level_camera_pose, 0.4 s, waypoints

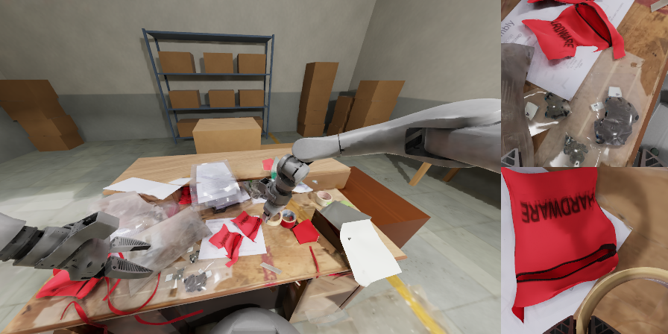R 76 565 450, -16 97 19, 75 0 66, 8. L -322 477 233, 44 85 30, 57 0 -82, 83. Base. Camera 679, 0 52 85, 100 0 0
R519641362484597519575500566008 L419619308544585530557500418083 B500500500

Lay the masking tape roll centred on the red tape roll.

R534643375488597520586500551002 L419619308544585530557500418084
